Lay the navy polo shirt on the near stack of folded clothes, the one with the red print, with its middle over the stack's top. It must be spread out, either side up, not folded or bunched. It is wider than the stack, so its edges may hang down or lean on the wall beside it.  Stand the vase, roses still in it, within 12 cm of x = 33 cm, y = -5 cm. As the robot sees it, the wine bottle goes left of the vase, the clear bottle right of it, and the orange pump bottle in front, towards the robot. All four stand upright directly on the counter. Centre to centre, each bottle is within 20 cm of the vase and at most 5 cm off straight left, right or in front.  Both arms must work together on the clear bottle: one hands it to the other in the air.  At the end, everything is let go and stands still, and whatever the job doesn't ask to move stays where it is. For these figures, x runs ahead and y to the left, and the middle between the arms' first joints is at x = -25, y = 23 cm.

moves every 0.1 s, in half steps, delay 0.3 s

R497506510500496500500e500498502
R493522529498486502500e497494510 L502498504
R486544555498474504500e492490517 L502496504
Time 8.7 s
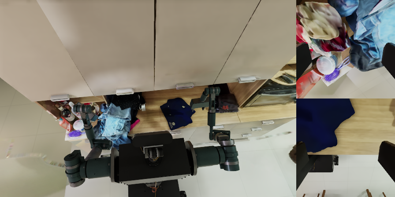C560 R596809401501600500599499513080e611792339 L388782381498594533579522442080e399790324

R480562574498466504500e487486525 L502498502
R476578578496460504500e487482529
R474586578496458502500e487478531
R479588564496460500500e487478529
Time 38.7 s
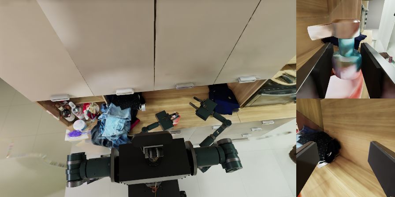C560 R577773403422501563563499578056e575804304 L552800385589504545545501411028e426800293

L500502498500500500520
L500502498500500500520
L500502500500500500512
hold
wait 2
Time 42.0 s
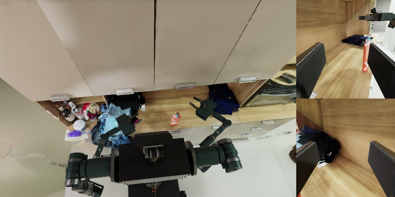C560 R577773403422501563563499578056e575804304 L471783378581501558558503419047e391802255

L228512563492434497500e494492463
L201504536494430497500e496490463
L192498501498430500500e496490461
L202490470500432502500e498488464
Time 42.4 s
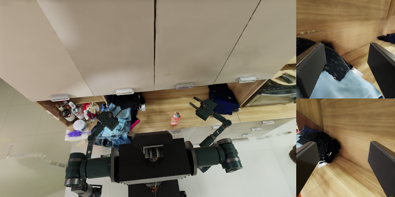C560 R577773403422501563563499578056e575804304 L420786396547504588588498453047e389801248

L232484443502438502500e497490466
L266476426504446502500e499490470
L307476422502454502500e500492476
L364478436502468502500e500494482
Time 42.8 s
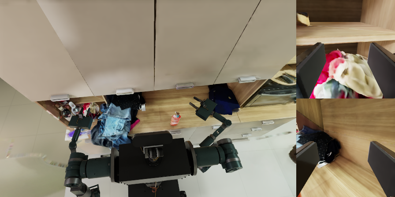C560 R577773403422501563563499578056e575804304 L356783391497504600600499503047e389799241

L422486458502482502500e501496490
L470496483502492502500e502498496
L494498497
hold
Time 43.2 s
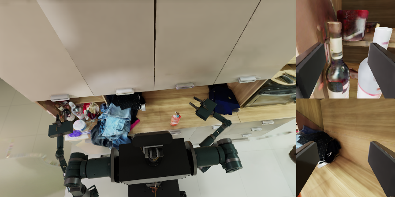C560 R577773403422501563563499578056e575804304 L327779378474502596596500526047e389797237

hold
hold
hold
L491506525e492508523
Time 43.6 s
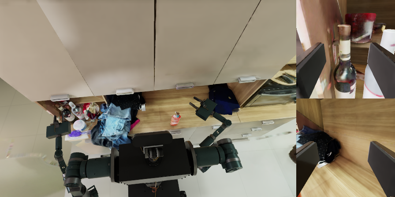C560 R577773403422501563563499578056e575804304 L325778377472501596596501528047e388798238

L474512578502494500500e478528580
L462502619504490500500e471534624
L472490602504492500500e475524606
L487486545e489508547
L497494510
hold
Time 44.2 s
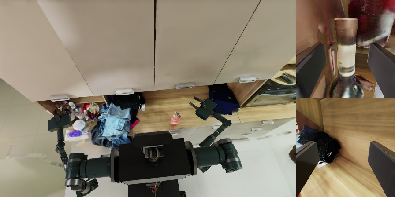C560 R577773403422501563563499578056e575804304 L319781393467501594594500533047e385802251

hold
hold
hold
L500500500500500500460
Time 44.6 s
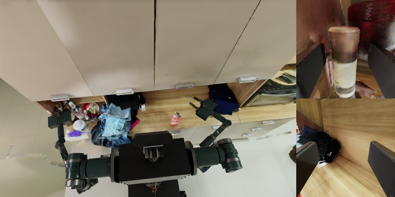C560 R577773403422501563563499578056e575804304 L319780397466500594594500534047e384803257

L500500500500500500460
L500500500500500500473
L500500500500500500472
L502500500502500500472
hold
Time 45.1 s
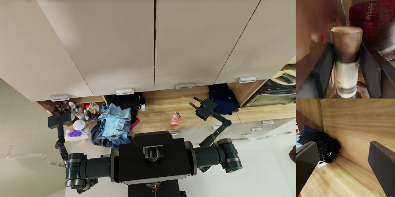C560 R577773403422501563563499578056e575804304 L318780397466500594594500534028e383803257

hold
hold
hold
L502492498500504500490
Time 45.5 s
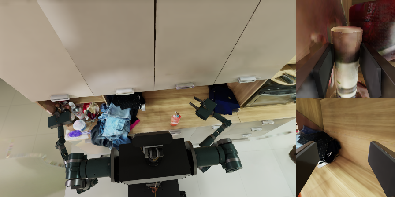C560 R577773403422501563563499578056e575804304 L318780397466499594594500534028e383803257

L504482496502506500490
L505470492504510500490
L507464491506514501490
L507454489506516503490
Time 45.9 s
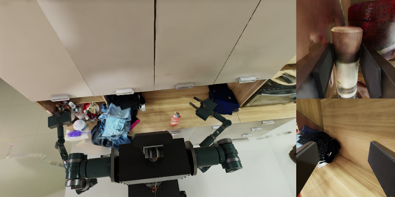C560 R577773403422501563563499578056e575804304 L319780397469500595595500531028e381802255

L510450485504520504490
L510444477504524504490
L511440473503526506490
L514434465501528506490
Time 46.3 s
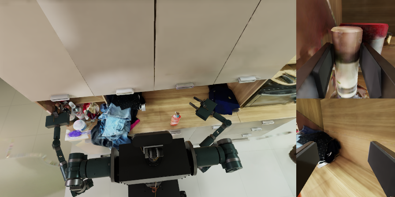C560 R577773403422501563563499578056e575804304 L321773395480497598598500520028e376799252

L516434459498530504490
L521436456496532502490
L525434452496532502490
L528432447494532501490
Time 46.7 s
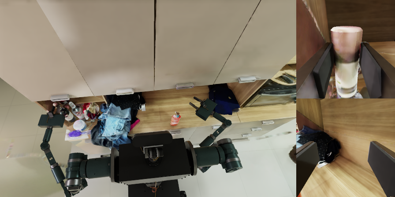C560 R577773403422501563563499578056e575804304 L326759387505497600600502495028e366794249

L528434445494532499490
L530432445494532499490
L532432443494530499490
L518458466498516500490
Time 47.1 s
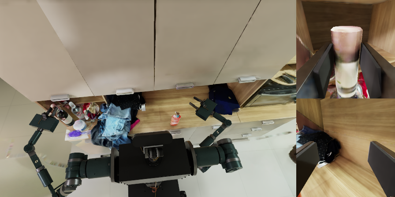C560 R577773403422501563563499578056e575804304 L333746376530502595595501470028e353785246

L501486492
hold
L500496500
L500496500
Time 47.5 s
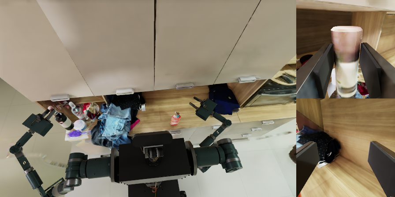C560 R577773403422501563563499578056e575804304 L337738369543505590590500457028e346779244

hold
hold
hold
hold
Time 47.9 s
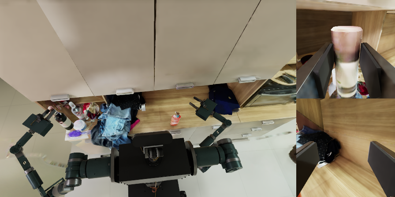C560 R577773403422501563563499578056e575804304 L337737369543504590590499457028e346779244

L552506503498514498490e507512515
L680514504499544492490e533548550
L809508485499574486490e567582591
L856484444503588492490e586586621
L699480456506550499490e553546576
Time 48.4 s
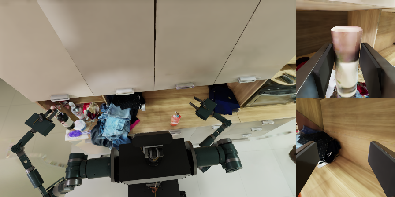C560 R577773403422501563563499578056e575804304 L353739369555504583583500445028e350784250

L648476447510540503490e548532565
L647480437515540510490e546528565
L578484464498522498490e529514535
L513496493
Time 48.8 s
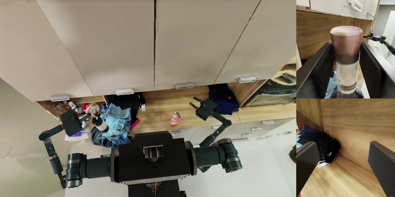C560 R577773403422501563563499578056e575804304 L404737360586501552552498414028e360795265

L498500502506498503490
hold
hold
hold
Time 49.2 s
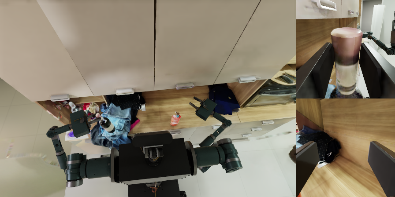C560 R577773403422501563563499578056e575804304 L417734354592502540540501408028e365798272

hold
hold
hold
hold
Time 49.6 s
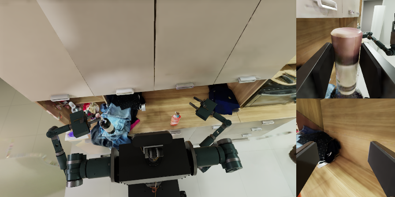C560 R577773403422501563563499578056e575804304 L418734354592502540540500408028e365798272

L513504509500504498490e511504511
L547514529497510494490e534514538
L597522550493518489490e566522567
L647520557493526489490e591522592
L690510547495534491490e608512607
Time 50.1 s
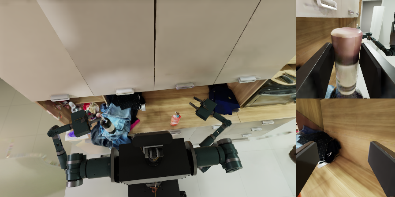C560 R577773403422501563563499578056e575804304 L422736357593500537537499407028e370799277

L712498526496538496490e614500608
L701488500500536502490e605488595
L666482485504530504490e585482575
L602484484506518503490e554486546
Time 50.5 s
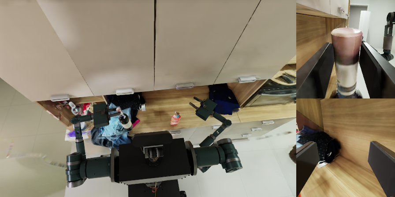C560 R577773403422501563563499578056e575804304 L453740366598497519519494402028e386802292

L541492492502508502490e522492518
L508498499
hold
hold
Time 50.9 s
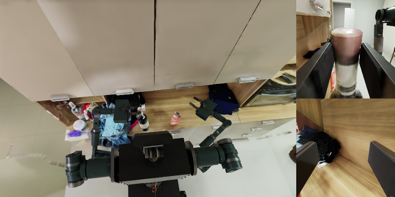C560 R577773403422501563563499578056e575804304 L483737364600499501501496400028e401800306

hold
L503502508500498498490e502500498
L513504529498492496490e504500498
L524510559495484493490e508500499
L534520584495478493490e512500499
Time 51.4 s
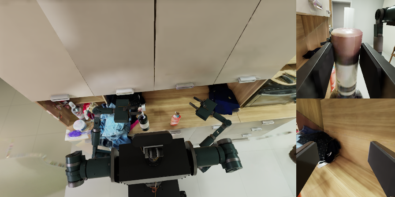C560 R577773403422501563563499578056e575804304 L483737365600498502502495400028e402799307

L539532607495472493490e516500502
L540544617494468495490e516500500
L542558625494464497490e518500498
L536570618496464502490e521500496
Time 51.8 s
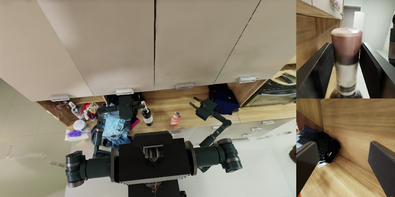C560 R577773403422501563563499578056e575804304 L488741380599494516516492402028e404800306

L531578610500464504490e521500496
L526584603501462506490e519500496
L519584586501466510490e519500496
L515574566501472510490e516500498
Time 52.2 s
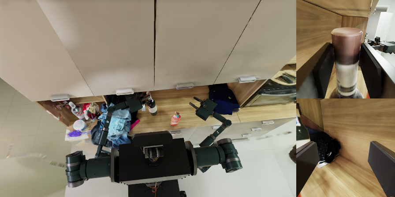C560 R577773403422501563563499578056e575804304 L496754407590494543543491410028e408800306

L509560551503476508490e512500497
L507548535503484508490e510500497
L504528519501492506490e506500499
L504508504e502500500
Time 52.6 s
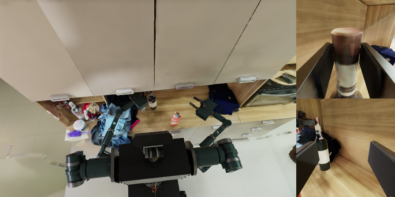C560 R577773403422501563563499578056e575804304 L499772426575499566566498425028e411800305

hold
hold
hold
hold
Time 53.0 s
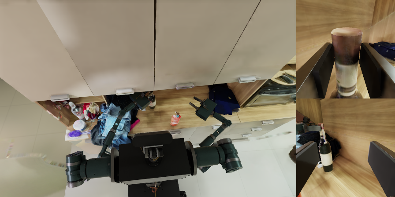C560 R577773403422501563563499578056e575804304 L500776429573501568568500427028e412799304

L500508500e502502496
L502528500e505504490
L502534500e505504488
L502518500e503502494
L502508500
L500504498
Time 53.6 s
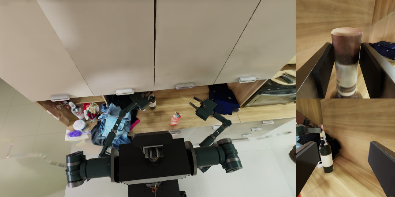C560 R577773403422501563563499578056e575804304 L500779429573500568568499427028e413800304

L500504498
L500506500
L500504500
hold
L500502500500500500527
L500502500500500500527
L500500500500500500516
hold
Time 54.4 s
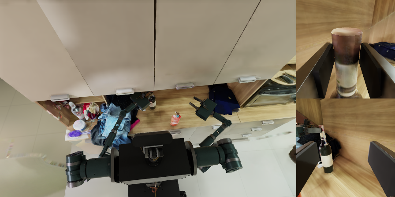C560 R577773403422501563563499578056e575804304 L500779429573499568568500427037e413800303

hold
hold
hold
hold
